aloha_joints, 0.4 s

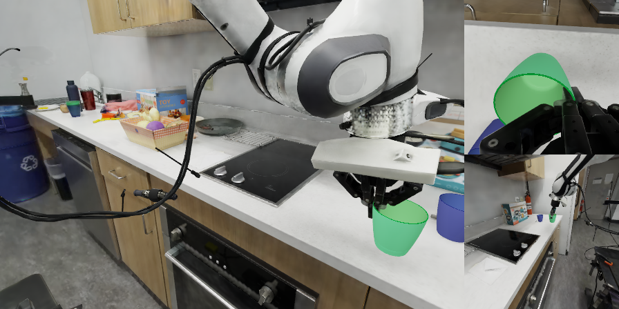R joints -21 19 -7 -112 6 147 -34, 604 -320 95, 25 -11 -96, -1 99 -12, 4. Camera 159 -368 350, 71 60 -37, 65 -76 -1
[-0.374, 0.338, -0.124, -1.954, 0.112, 2.565, -0.596, 0.05]

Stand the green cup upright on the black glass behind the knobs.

[-0.366, 0.331, -0.135, -1.964, 0.106, 2.565, -0.592, 0.00]
